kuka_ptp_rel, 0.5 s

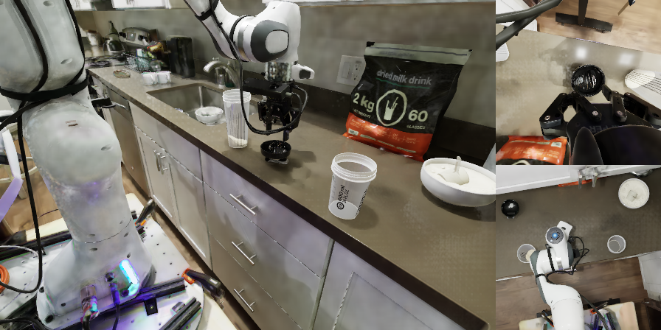R joints 2 -1 -1 -132 -1 133 -7, 510 8 86, 0 -1 -100, -15 99 -1, 60. Camera -24 -487 410, 55 66 -51, 76 -64 0

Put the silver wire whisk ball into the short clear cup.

PTP_REL {A1 -0.02, A2 1.99, A3 -0.01, A4 -0.88, A5 0.00, A6 2.85, A7 -0.01}
GRIP(59.8)
